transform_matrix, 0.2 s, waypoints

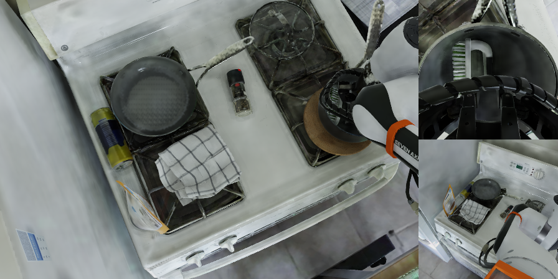R 505 -82 114, 0 0 -100, -61 -79 -1, 27. Camera 352 383 1108, 23 -12 -96, -47 -88 0
matrix: 0.794 -0.608 0.005 0.505 -0.608 -0.794 0.004 -0.082 0.001 -0.006 -1.000 0.114; gripper: 0.027

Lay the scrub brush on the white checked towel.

matrix: 0.791 -0.612 -0.001 0.506 -0.612 -0.791 0.004 -0.081 -0.003 -0.003 -1.000 0.082
